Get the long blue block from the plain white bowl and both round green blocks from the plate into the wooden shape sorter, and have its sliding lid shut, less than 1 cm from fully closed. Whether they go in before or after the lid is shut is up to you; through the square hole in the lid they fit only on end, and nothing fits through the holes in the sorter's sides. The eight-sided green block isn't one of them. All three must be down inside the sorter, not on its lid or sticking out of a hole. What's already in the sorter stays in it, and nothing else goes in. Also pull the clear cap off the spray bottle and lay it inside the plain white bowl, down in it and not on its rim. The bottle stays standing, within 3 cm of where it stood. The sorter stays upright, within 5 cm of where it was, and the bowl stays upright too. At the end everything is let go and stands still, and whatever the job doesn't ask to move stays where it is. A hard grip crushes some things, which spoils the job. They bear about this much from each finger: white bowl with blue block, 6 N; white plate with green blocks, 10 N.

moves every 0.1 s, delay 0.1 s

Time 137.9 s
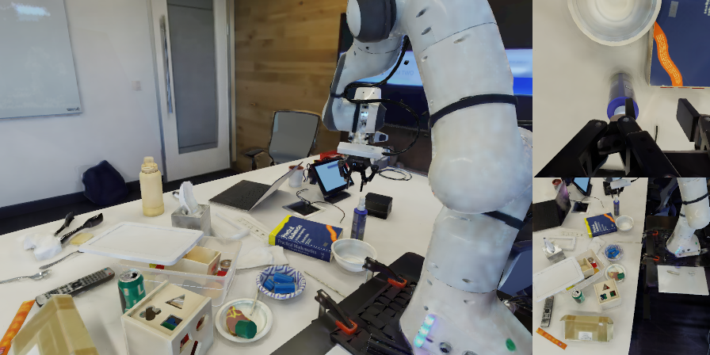C520 R582605508500600502409499542044e562474410

R526505518497500500500
R521505514497501500500
R518504511497501501500
R514503507496501501500e510508512
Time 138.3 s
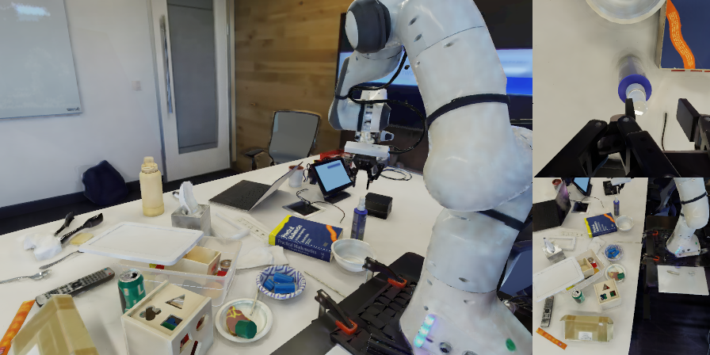C520 R589606514501600502409500542044e563477414

R512504505496500501500
R511506503496500501500
R511507501497500500500
R511508501497500500500
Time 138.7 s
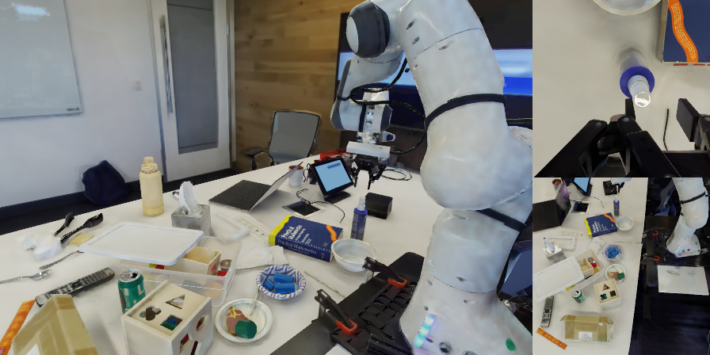C520 R591607517500600502409499542044e564479417

R511508501497500500500
R510506501
R509504500
R507502499
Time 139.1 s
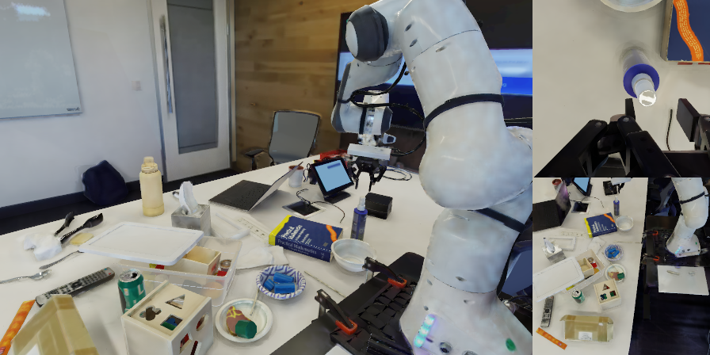C520 R592609517501600501409500542044e565481419

R506501498
R505500497
R503500498
R502499498
